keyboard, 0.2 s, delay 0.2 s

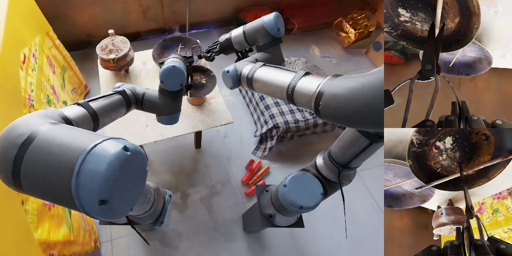R 32 643 708, -73 63 26, -41 -10 -91, 8. L -65 641 687, -3 56 83, -98 14 -13, 8. Camera 918, -1 87 50, 100 1 0

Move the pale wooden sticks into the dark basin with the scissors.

R> a1 r2 x8 L> d1 r1 w1 x8
